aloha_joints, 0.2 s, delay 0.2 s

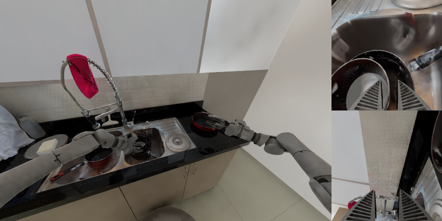R joints -31 -49 1 -56 84 -73 57, 590 -283 181, 58 81 9, 18 -1 -98, 45. L joints 45 67 22 -114 -23 36 -36, 531 220 -60, 43 -43 -79, -86 -47 -21, 29. Base. Camera 51 26 559, 87 0 -50, 0 -100 0
[0.784, 1.172, 0.381, -1.989, -0.396, 0.620, -0.632, 0.24, -0.548, -0.858, 0.010, -0.969, 1.462, -1.273, 0.997, 0.37, 0.000, 0.000, 0.000]

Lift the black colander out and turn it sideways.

[0.776, 1.144, 0.385, -1.972, -0.373, 0.626, -0.644, 0.25, -0.548, -0.858, 0.010, -0.969, 1.462, -1.273, 0.997, 0.38, 0.000, 0.000, 0.000]
